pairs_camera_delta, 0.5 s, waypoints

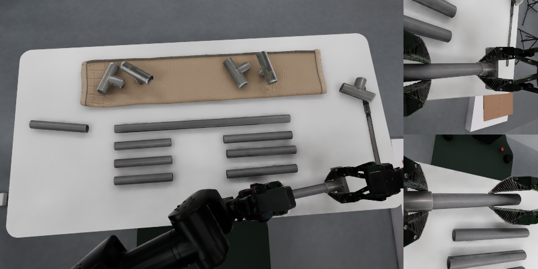R 370 151 780, -53 28 80, -17 -96 22, 32. L 235 176 770, 72 4 69, 20 94 -26, 26. Camera 842, 3 -22 -97

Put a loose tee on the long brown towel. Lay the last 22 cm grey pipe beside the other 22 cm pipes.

R: position x=+3 y=-7 z=-15 rotation rx=+0.3 ry=-0.1 rz=+0.1 grip=-32 | L: position x=-4 y=-7 z=-15 rotation rx=+0.8 ry=-0.1 rz=+0.1 grip=-26
